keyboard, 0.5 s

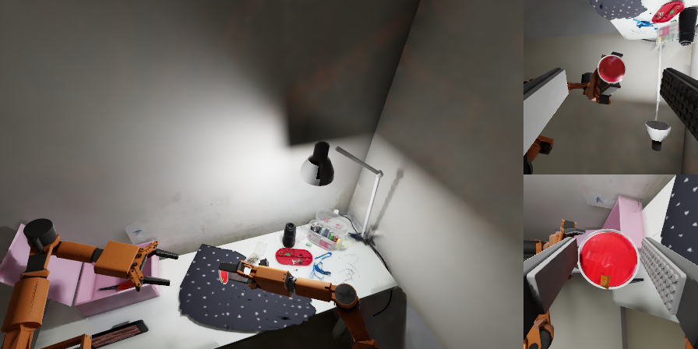R -90 674 370, -90 29 34, 33 94 6, 54. L -240 662 368, 96 29 -3, 2 2 100, 71. Base. Camera 890, 1 64 77, 100 -1 0

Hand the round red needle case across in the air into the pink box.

R> a38 r33 s11 k3 e3 j19 x11 L> d60 r22 s13 e1 l17
